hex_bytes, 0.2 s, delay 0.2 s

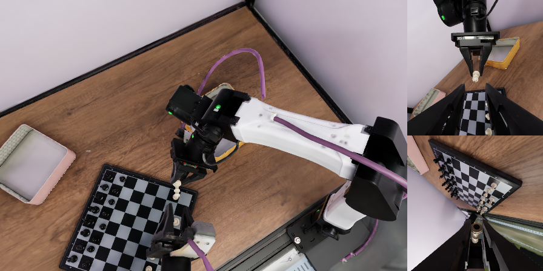R -50 604 111, -47 72 -52, 87 48 -12, 18. L -46 573 39, -2 29 96, 85 50 -13, 33. Camera 750, 1 94 34, 100 -2 0

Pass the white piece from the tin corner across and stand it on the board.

8087FD803800800800DB87F88038088108018089D9
